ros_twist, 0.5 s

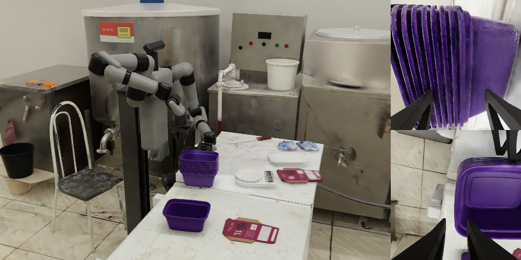R 298 -291 189, 1 0 -100, 98 17 1, 23. L 371 -210 74, 17 -98 -10, -2 10 -100, 56. Base. Camera 898 -1770 830, -32 88 -34, 94 34 0

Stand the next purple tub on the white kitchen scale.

right_twist: {linear: {x: -0.005, y: -0.007, z: -0.085}, angular: {x: 0.01, y: 0.02, z: -0.02}}
right_gripper: {position: 0.024}
left_twist: {linear: {x: -0.002, y: 0.001, z: -0.007}, angular: {x: 0.03, y: 0.00, z: 0.01}}
left_gripper: {position: 0.056}
cmd_vel: {linear: {x: 0.000, y: 0.000}, angular: {z: 0.000}}
